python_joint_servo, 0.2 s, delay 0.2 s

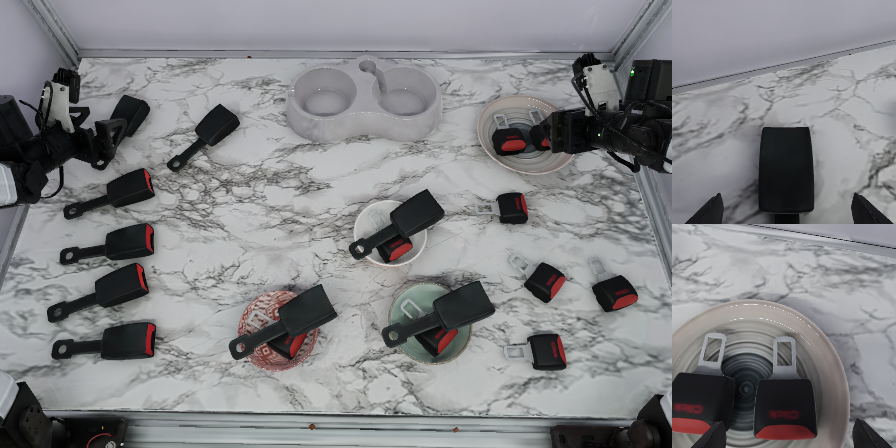R joints -2 113 71 -4 -11 -11, 514 -388 81, 69 16 -70, 23 -97 0, 73. L joints 13 122 61 31 28 14, 532 433 67, 86 -30 -42, -33 -94 0, 78. Camera 1 -6 720, 44 2 -90, 1 -100 -1
right.servo_j([-0.033, 1.972, 1.247, -0.075, -0.190, -0.189])
right.gripper.move(0.073)
left.servo_j([0.223, 2.124, 1.071, 0.545, 0.496, 0.248])
left.gripper.move(0.078)

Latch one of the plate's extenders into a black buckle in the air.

right.servo_j([-0.013, 2.077, 1.240, 0.108, -0.152, -0.165])
right.gripper.move(0.072)
left.servo_j([0.195, 2.267, 1.166, 0.638, 0.460, 0.219])
left.gripper.move(0.077)
